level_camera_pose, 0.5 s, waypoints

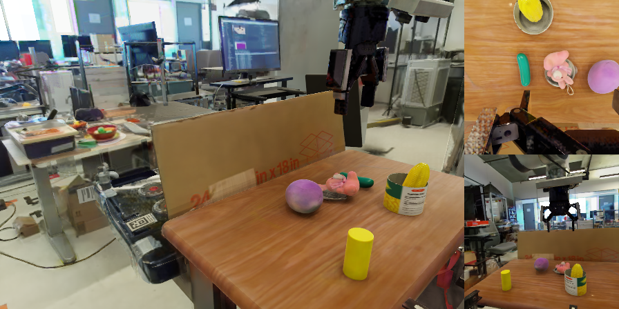R 214 112 532, 1 100 0, -75 0 -66, 88. Camera 285, -1 33 94, 100 2 0
R553528383501600500425500434088

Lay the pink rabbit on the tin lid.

done
